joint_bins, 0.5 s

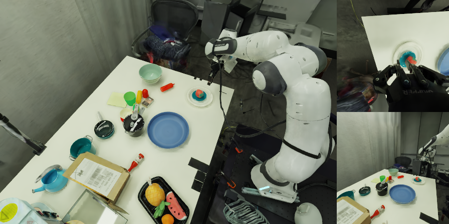R joints -29 31 -21 -100 25 120 -55, 462 -428 99, 5 22 -97, 11 97 22, 28. Camera 349 433 955, 25 -51 -83, -90 -44 0

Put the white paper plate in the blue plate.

123 140 128 142 130 123 130 80
